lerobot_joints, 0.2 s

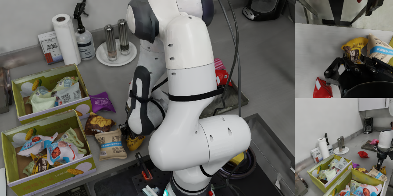R joints -8 37 3 -152 -31 192 22, 363 57 34, 3 15 -99, -5 99 15, 49. Camera -301 267 1103, 59 -25 -76, -40 -92 -1
{"j1.pos": -8.1, "j2.pos": 37.3, "j3.pos": 2.8, "j4.pos": -152.1, "j5.pos": -30.7, "j6.pos": 192.4, "j7.pos": 22.0, "grip.pos": 56}

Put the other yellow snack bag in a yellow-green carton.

{"j1.pos": -19.1, "j2.pos": 26.0, "j3.pos": 13.2, "j4.pos": -157.1, "j5.pos": -32.5, "j6.pos": 183.8, "j7.pos": 22.2, "grip.pos": 56}
